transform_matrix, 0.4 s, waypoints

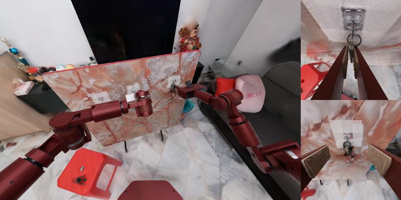R 740 -216 519, 86 27 -42, 30 -95 1, 65. L 708 102 453, 63 25 -74, 34 -94 -3, 7. Base. Camera 226 0 975, 65 -1 -76, -1 -100 0
right matrix: 0.401 0.305 0.864 0.740 0.136 -0.952 0.273 -0.216 0.906 0.008 -0.423 0.519; gripper: 0.065
left matrix: 0.699 0.344 0.626 0.708 0.237 -0.939 0.250 0.102 0.674 -0.026 -0.738 0.453; gripper: 0.007
base: 0.000 0.000 0.000

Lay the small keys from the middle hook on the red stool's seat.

right matrix: 0.401 0.305 0.864 0.740 0.136 -0.952 0.273 -0.217 0.906 0.008 -0.423 0.519; gripper: 0.064
left matrix: 0.762 0.104 0.639 0.594 0.064 -0.994 0.085 0.101 0.644 -0.024 -0.765 0.555; gripper: 0.000
base: 0.000 0.000 -0.001
